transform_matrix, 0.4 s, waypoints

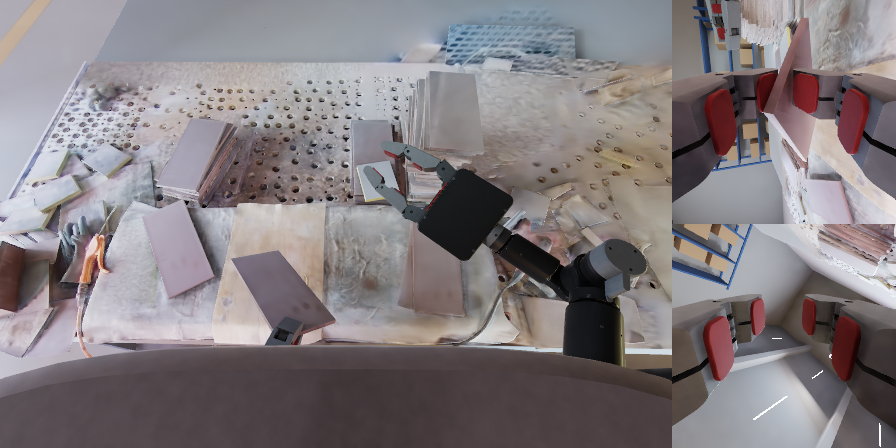R 517 -84 274, 66 75 0, -66 58 -47, 46. L 195 80 189, 91 -32 -26, -24 8 -97, 12. Base. Camera 79 -3 805, 47 1 -88, 0 -100 -1
right matrix: 0.354 -0.665 0.658 0.517 -0.305 0.583 0.753 -0.084 -0.884 -0.467 0.003 0.274; gripper: 0.046
left matrix: -0.330 -0.242 0.912 0.195 -0.944 0.084 -0.320 0.080 0.001 -0.967 -0.257 0.189; gripper: 0.012
base: 0.000 0.000 0.000

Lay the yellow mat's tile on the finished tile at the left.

right matrix: 0.354 -0.665 0.658 0.517 -0.304 0.583 0.753 -0.084 -0.885 -0.467 0.004 0.274; gripper: 0.052
left matrix: -0.330 -0.243 0.912 0.196 -0.944 0.081 -0.319 0.081 0.004 -0.967 -0.257 0.189
base: 0.000 0.000 0.001
